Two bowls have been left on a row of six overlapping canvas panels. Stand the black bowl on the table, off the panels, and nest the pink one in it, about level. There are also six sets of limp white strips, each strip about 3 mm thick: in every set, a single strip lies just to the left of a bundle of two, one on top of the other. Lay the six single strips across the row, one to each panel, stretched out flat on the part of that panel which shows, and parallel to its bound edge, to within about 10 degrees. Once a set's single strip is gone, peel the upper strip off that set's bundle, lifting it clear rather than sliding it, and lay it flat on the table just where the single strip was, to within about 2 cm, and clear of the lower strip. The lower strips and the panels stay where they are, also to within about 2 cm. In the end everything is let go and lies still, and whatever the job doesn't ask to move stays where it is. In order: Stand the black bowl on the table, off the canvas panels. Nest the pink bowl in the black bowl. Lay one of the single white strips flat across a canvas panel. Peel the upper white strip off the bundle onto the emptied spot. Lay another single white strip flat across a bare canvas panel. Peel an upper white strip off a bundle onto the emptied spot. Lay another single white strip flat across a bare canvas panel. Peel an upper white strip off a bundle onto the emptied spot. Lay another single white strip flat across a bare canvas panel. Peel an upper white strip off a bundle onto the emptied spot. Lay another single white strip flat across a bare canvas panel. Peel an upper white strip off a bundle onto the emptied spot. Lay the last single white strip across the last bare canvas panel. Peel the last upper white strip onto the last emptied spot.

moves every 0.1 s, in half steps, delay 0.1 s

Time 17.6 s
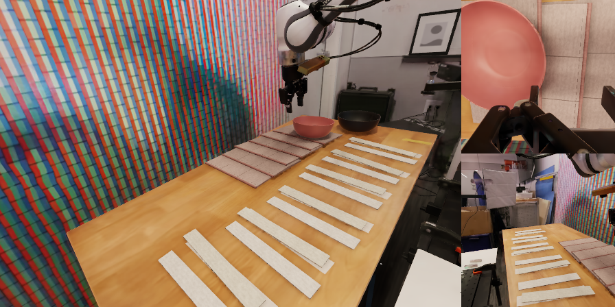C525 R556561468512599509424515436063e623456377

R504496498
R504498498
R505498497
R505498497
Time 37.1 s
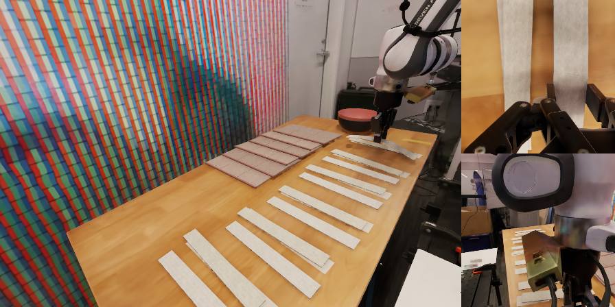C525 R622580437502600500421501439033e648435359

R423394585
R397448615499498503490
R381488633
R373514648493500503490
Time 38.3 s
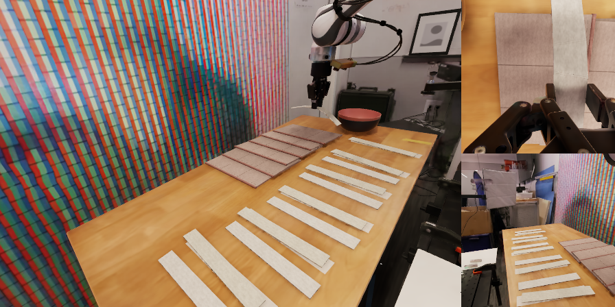C525 R579566484494600497426494433033e636459386

R469604556500504496490
R485596538502504495490
R491586528502504495490
R494570525504504494490
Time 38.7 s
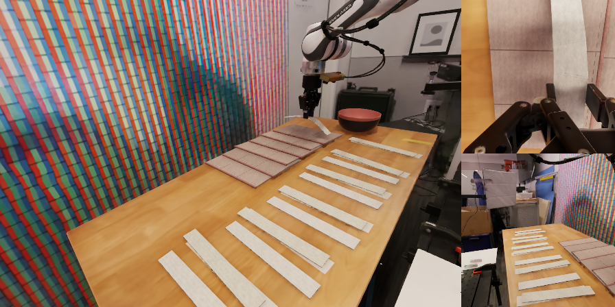C525 R576579489494600494426492433033e633470393

R493562523506504495490
R493556523506504495490
R494552520508504494490
R496548520508504494490
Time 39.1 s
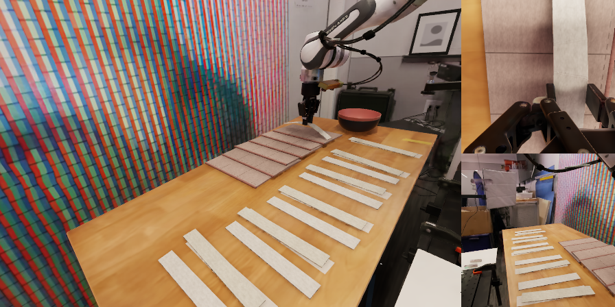C525 R575584489494600493426491434033e632474395

R498546519508504494490
R498542519508504494490
R500540518508504494490
R500536518508504494490
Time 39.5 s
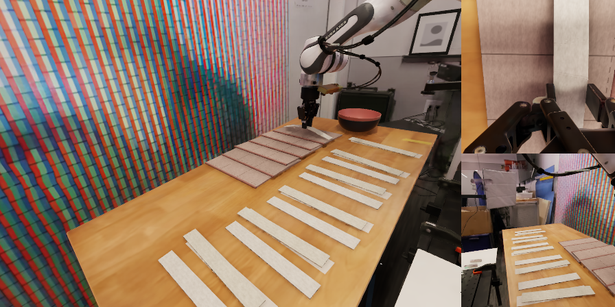C525 R575588489494600494426491433033e631476396

R500534518508504494490
R500532518506504495490
R500532518506504495490
R500528518508504494490
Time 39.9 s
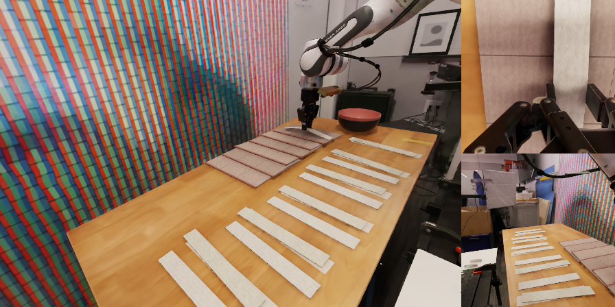C525 R575590489494600494426491434033e631477396

R500526518508504494490
R500524518508504494490
R499522516506504495490
R499522516506504493490
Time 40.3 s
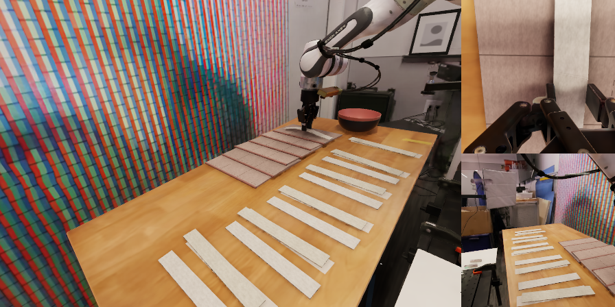C525 R575591490494600494426492434033e631478397

R500520513506504495490
R498514510505502496490
R498508505
hold
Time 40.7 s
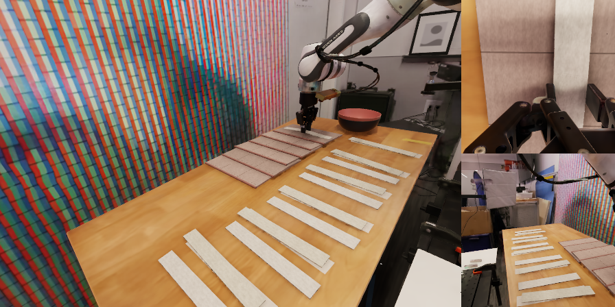C525 R575594491497600497425495434033e630480397

R503496501
R504496500
R504496498
R503498496
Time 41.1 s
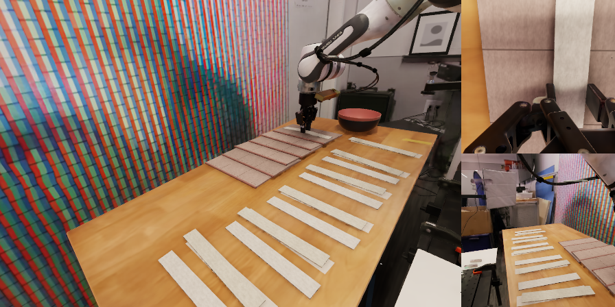C525 R575594492497600498425496434033e629480397

R502498495
R502498495
R502498495
R502498495
R502498495
R502498495
R502498495
R500498496
R499498494
R499498494
R499498494
R500498496
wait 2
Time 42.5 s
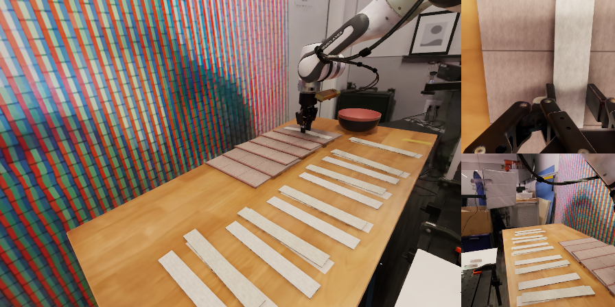C525 R575594492497600497424496435033e629480397

hold
R501496497500500500517
R501496497500500500517
R501476497500500500517
R502458499500500500509
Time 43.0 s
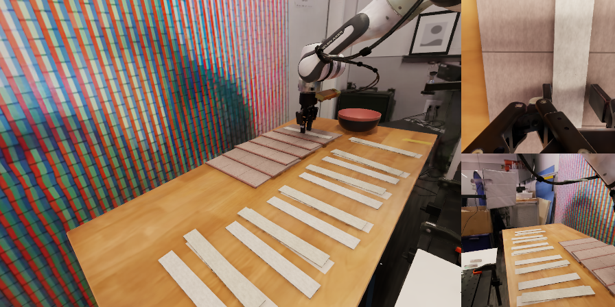C525 R575593492497600497425496435048e630479396

R529442477
R558432455
R600452422501502497500
R631470399504504498500
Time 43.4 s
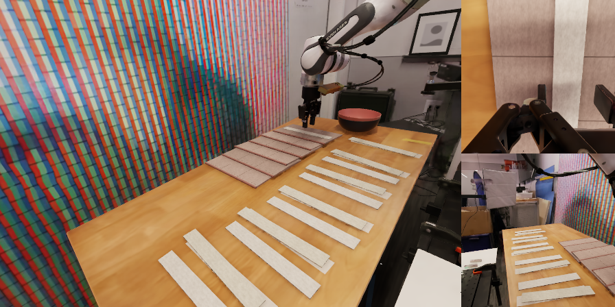C525 R579586489498600497424496435049e632472394

R649488379505504497500
R657496369507506497500
R655496370508506494500
R653492373510506493500
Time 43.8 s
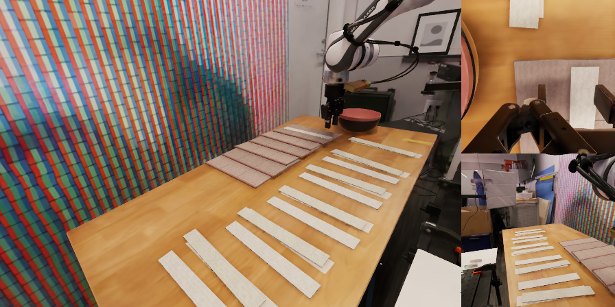C525 R600585474500600497422498437049e641456385

R638488389513506494500
R623486405514506493500
R603486423514504493500
R587488440513504494500
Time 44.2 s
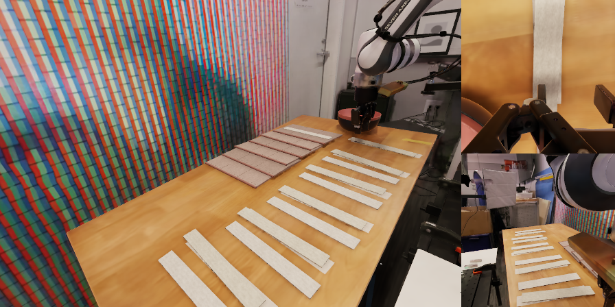C525 R621586457504600499420502441049e647444374

R565500459512504497500
R550510474511504499500
R532524492509502500500
R519532507509502500500
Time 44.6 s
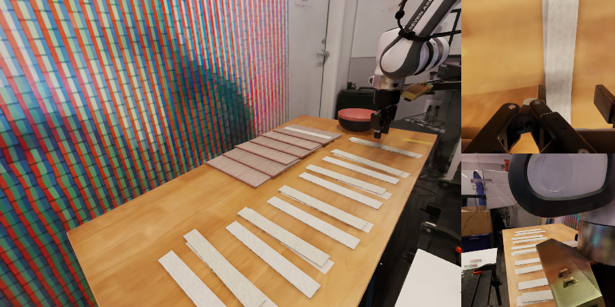C525 R632587447506600500419505442049e649440368

R507532519509502500500
R500534529509502500500
R496536533507502501500
R493536537507502501500
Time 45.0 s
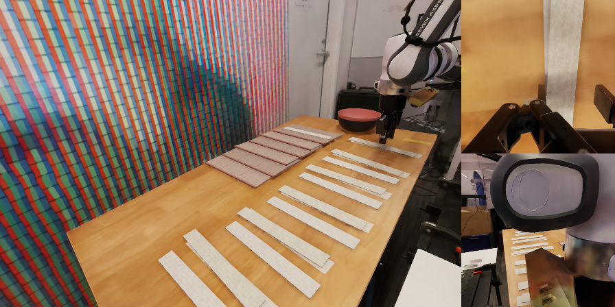C525 R634591444507600501419506441049e650440368

R493532537507504501500
R492528539507504501500
R493524541507504501500
R493522541507502501500
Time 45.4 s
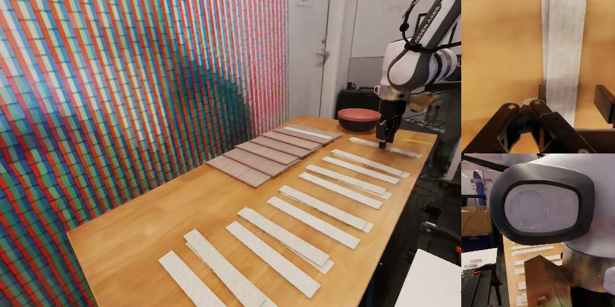C525 R634595443506600501419505441049e650442371

R493520541509502500500
R492518544509502500500
R494516543509504500500
R493512541506504499500
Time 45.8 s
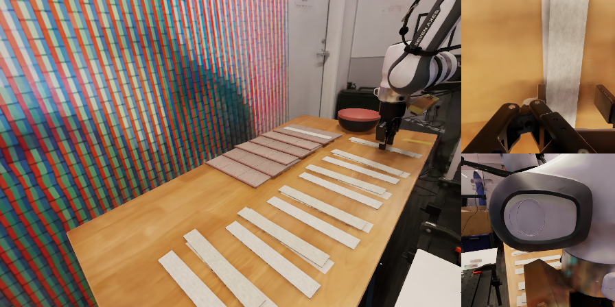C525 R634597443506600501419505441049e649442372

R493510541506504499500
R491508542506502499500
R491508542506502499500
R491508537506502499500
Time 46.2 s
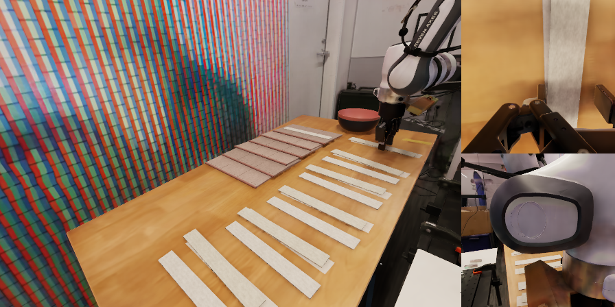C525 R634597444506600502419506442049e649443373

R495508527
R498506514
R500504504
hold
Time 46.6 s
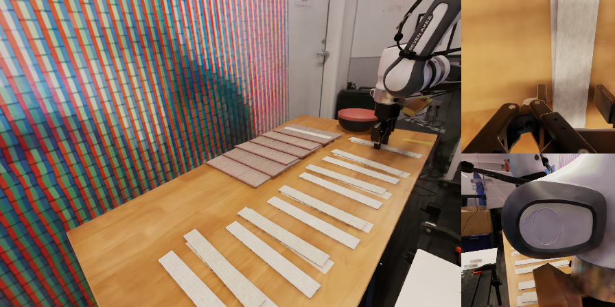C525 R633598449506600504418508443049e648445375

R500500500
R500500500
hold
hold
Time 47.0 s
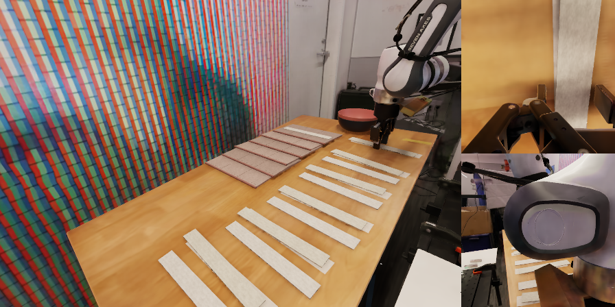C525 R633598449506600505418508443049e648445376

R500500496
R500500496
R500500496
R500500496500500500460
R500498496500500500460
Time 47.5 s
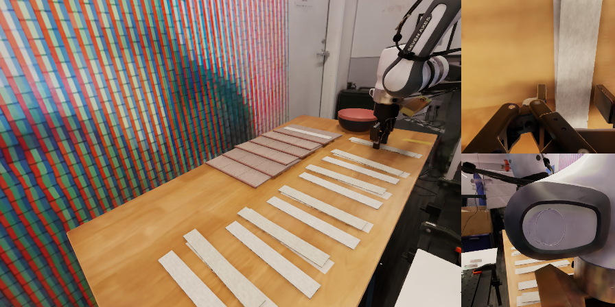C525 R633598449506600505418508443048e648445376

R502500495500500500460
R506502493498500501463
R506502495498500501468
R506502495498500501468
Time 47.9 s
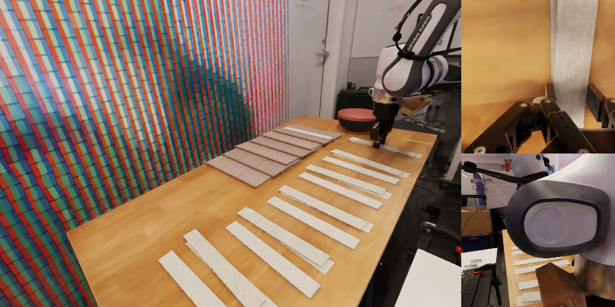C525 R632598449506600505419508442033e648445375

R508502494498500501468
R508502494
R508502494
R508502494
R508484494
R506466495
R508428494
R506392493
R502360490
